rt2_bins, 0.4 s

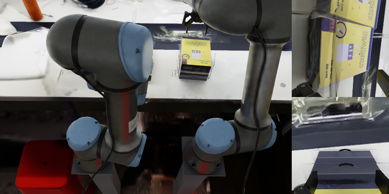R 593 -230 112, -26 3 -96, -9 -100 0, 87. L 428 41 112, 68 5 -73, 73 5 69, 87. Camera -330 9 997, 53 0 -85, 1 -100 0

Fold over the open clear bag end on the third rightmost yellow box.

0 128 128 128 128 128 128 0 146 131 125 128 125 114 0
